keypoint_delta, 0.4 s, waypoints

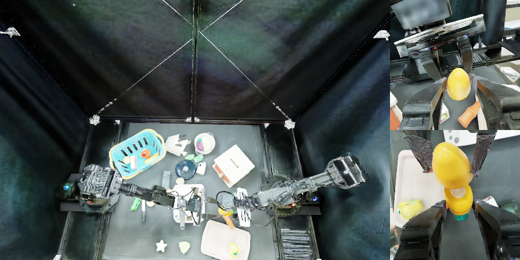R 184 995 75, -42 90 -14, 7 19 98, 33. L 133 949 80, 99 3 -16, -16 5 -99, 31. Camera 1137, 2 90 43, 100 -3 0

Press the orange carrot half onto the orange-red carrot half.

R494491498504505513500498500 L506507500500500507498500493
